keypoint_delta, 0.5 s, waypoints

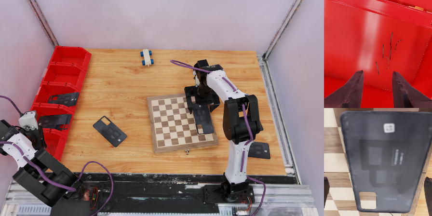R 190 931 514, -3 100 6, 99 2 11, 91. L -495 923 334, -9 87 49, 98 -1 19, 27. Camera 992, 1 87 49, 100 -1 0

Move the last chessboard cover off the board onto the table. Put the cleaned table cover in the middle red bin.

R503511500501503490510499490 L500500500504500501495500499
